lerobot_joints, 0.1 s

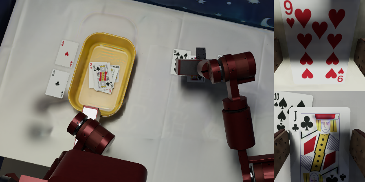R joints 152 -94 -113 -66 12 95 13, 509 -143 56, 33 7 -94, 20 -98 0, 55. L joints 67 115 114 90 -162 111 66, 225 125 14, -1 0 -100, -100 -2 1, 66. Camera 129 -41 1208, 22 5 -97, 22 -98 0
{"right_j1.pos": 151.6, "right_j2.pos": -94.4, "right_j3.pos": -113.3, "right_j4.pos": -66.2, "right_j5.pos": 11.8, "right_j6.pos": 94.9, "right_j7.pos": 12.9, "right_grip.pos": 75, "left_j1.pos": 66.9, "left_j2.pos": 115.2, "left_j3.pos": 114.4, "left_j4.pos": 90.4, "left_j5.pos": -161.6, "left_j6.pos": 111.5, "left_j7.pos": 65.6, "left_grip.pos": 89}

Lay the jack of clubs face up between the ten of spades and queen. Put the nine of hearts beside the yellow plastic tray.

{"right_j1.pos": 151.9, "right_j2.pos": -94.4, "right_j3.pos": -111.0, "right_j4.pos": -59.1, "right_j5.pos": 8.7, "right_j6.pos": 89.1, "right_j7.pos": 16.0, "right_grip.pos": 68, "left_j1.pos": 66.9, "left_j2.pos": 115.2, "left_j3.pos": 114.4, "left_j4.pos": 90.4, "left_j5.pos": -161.6, "left_j6.pos": 111.5, "left_j7.pos": 65.6, "left_grip.pos": 95}
